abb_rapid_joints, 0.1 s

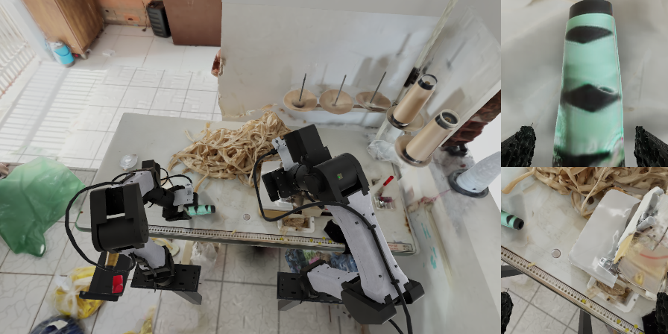R joints 31 71 98 -87 1 1, 210 -103 316, 43 25 -87, 50 -87 0, 94. L joints 16 90 42 -46 32 98, 227 201 18, 7 -53 -84, -99 -14 1, 68. Camera -138 -25 926, 53 1 -85, 7 -100 3
T_ROB_R: MoveAbsJ [31.4,70.6,97.5,-86.7,0.9,1.0], vmax, fine, tool0;
T_ROB_R: g_MoveTo 93.7;
T_ROB_L: MoveAbsJ [15.8,90.4,42.2,-46.4,32.0,98.1], vmax, fine, tool0;
T_ROB_L: g_MoveTo 67.6;

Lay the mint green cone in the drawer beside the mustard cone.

T_ROB_R: g_MoveTo 94.0;
T_ROB_L: g_MoveTo 64.2;
